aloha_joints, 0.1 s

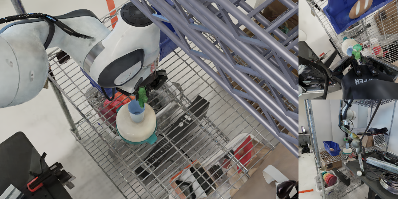R joints 25 31 -16 -103 11 133 119, 643 129 189, 1 1 -100, 91 -41 0, 24. Camera 357 -274 1140, 28 35 -89, 79 -61 0
[0.444, 0.535, -0.273, -1.805, 0.192, 2.317, 2.072, 0.27]

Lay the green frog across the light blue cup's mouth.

[0.463, 0.501, -0.275, -1.880, 0.177, 2.352, 2.085, 0.00]
